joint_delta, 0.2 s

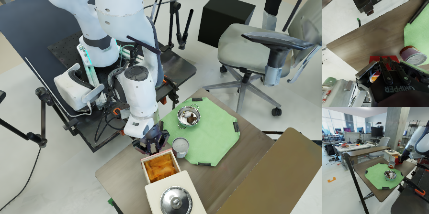R joints -4 36 -8 -142 -5 197 15, 509 -114 55, 32 -11 -94, 34 94 1, 24. Camera 760 -299 810, -43 37 -82, 65 76 0

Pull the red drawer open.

R509505494500505510501476
